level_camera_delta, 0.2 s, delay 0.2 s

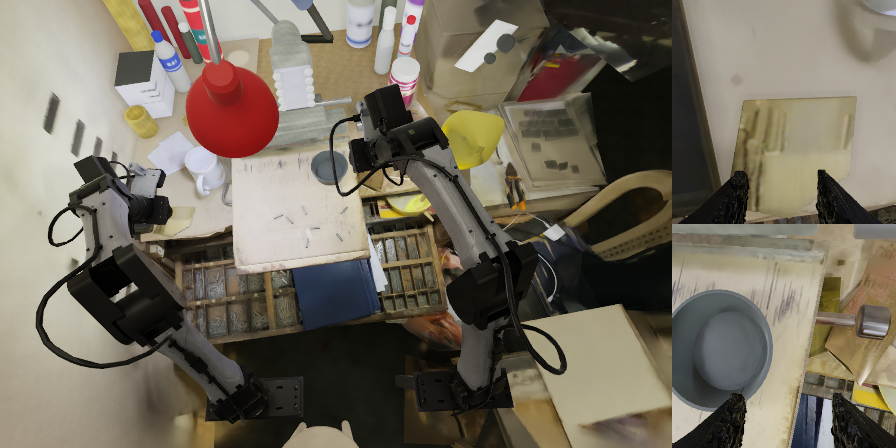R 57 648 443, -30 85 44, 94 17 31, 44. L -436 775 366, 1 93 36, 100 1 -6, 36. Camera 842, 0 92 40, 100 0 0

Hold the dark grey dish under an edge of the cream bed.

R497498502501500502499 L502501500499500498499
